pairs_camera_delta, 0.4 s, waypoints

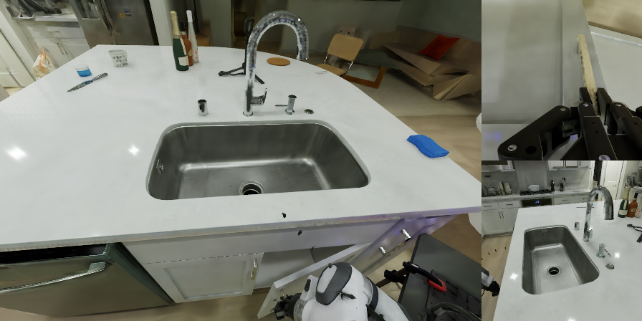R 149 466 646, -16 42 90, -94 21 -26, 13. Camera 1277, 3 -73 -69

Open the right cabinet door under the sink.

position x=-5 y=-8 z=+5 rotation rx=+1.1 ry=-0.6 rz=+0.3 grip=-13
